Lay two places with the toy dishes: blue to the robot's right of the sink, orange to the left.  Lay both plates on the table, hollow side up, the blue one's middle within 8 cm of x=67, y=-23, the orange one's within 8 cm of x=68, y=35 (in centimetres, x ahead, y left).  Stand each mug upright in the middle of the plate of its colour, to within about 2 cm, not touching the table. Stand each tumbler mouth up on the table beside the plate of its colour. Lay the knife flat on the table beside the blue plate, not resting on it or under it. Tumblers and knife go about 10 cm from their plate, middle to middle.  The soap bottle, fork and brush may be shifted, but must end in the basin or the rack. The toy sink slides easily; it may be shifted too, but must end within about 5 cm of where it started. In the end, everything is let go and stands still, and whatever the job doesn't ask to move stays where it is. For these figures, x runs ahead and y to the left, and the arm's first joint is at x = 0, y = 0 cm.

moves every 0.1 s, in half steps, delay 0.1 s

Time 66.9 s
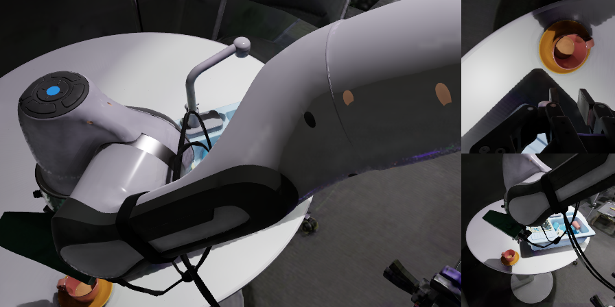C548 R441656344488599507408486536023e555546305

R565500536
R563498536
R569496545498496502500
R552496536495496503500
R556494539495496503500
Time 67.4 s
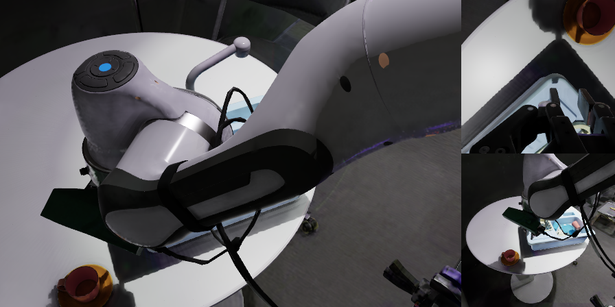C548 R454657353490599507407488535023e561541307

R558492539495496503500
R567494547495496503500
R551494534
R552494538
R554492538
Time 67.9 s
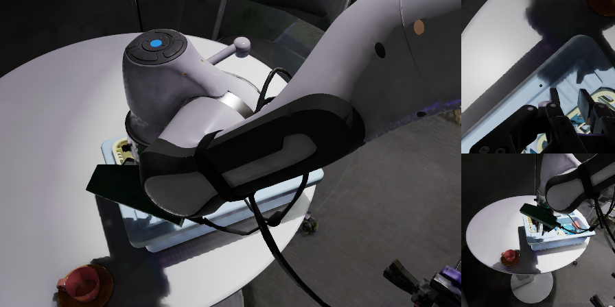C548 R465656362489599506407488534023e566537309

R562494548497496504500
R548494535
R552494540497496504500
R554492540497496504500
R560492548497496504500
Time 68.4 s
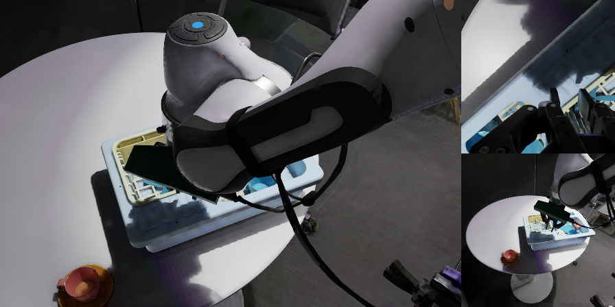C548 R476656371489599506406488533023e571534311

R546492537
R547492541497496504500
R551492544495496503500
R560494552495496503500
R543494541
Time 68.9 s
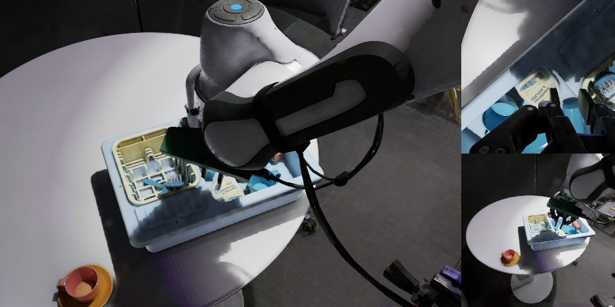C548 R487655380489599506406488531023e576532312

R547494543
R547492543
R556492551499496504500
R543492541499496504500
R547492543499496506506
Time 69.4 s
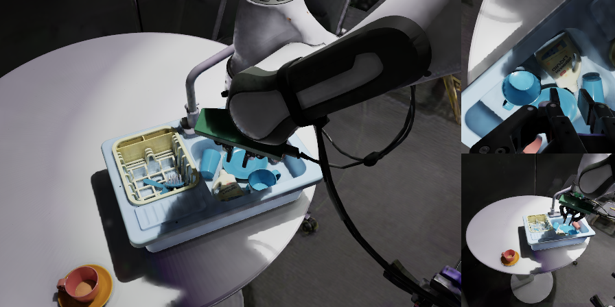C548 R498655389489599505406488531023e579531314

R549492546497496506506
R557492553497496504505
R543494544
R539506542
R535520541
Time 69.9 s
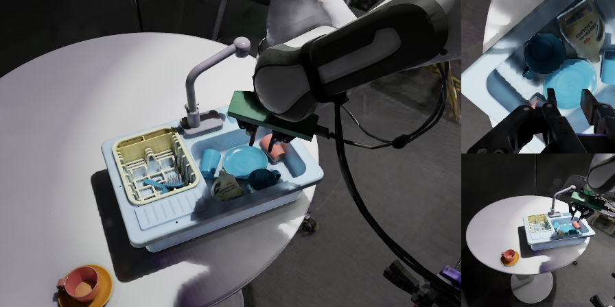C548 R510655398489599505405488530029e582531316

R519544532
R504560525
R489568518
R481554513
R477548512
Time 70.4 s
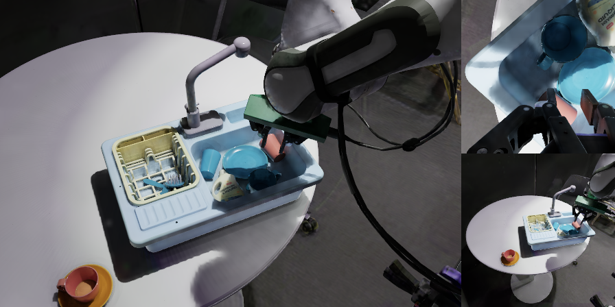C548 R515661401489599505405488529029e582532319

R475538512
R474534511
R474532511
R475530512
R475530514
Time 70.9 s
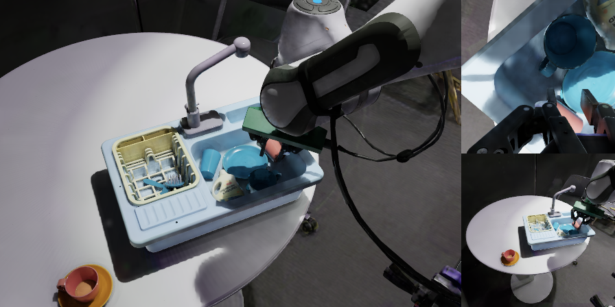C548 R515668401489599505405488529029e579534322

R475528514
R475528514
R475522514
R475516516
R475512516
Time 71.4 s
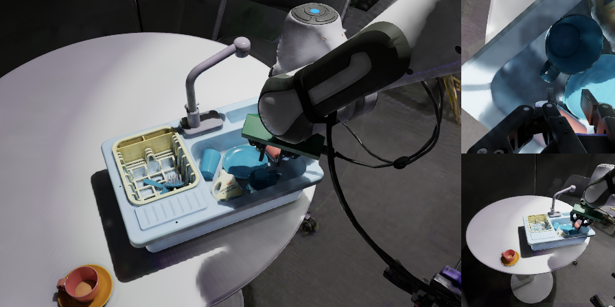C548 R514671401489599505405488529029e577536323

R475508516
R475508516
R475508516
R479508514
R486508512
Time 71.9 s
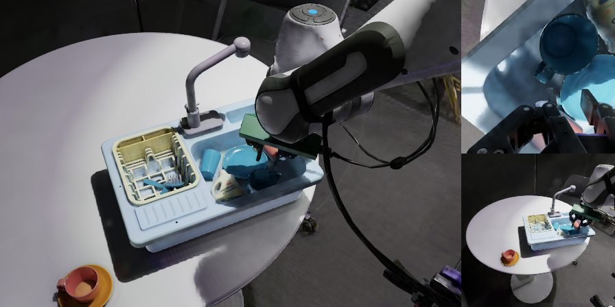C548 R513672402488599504405487529029e576537324

R495504507
R498502502
hold
R503496494
R503496494
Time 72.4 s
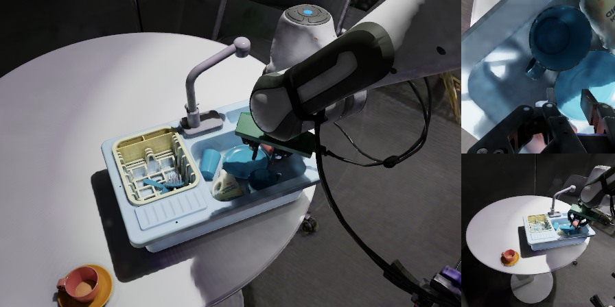C548 R511673404487599504405487529029e575538326

R503496494
R503496494
R503496494
R503496494
R503496494
R503496494
R503496494
R503496496
R503496496
R503498496
R503500496
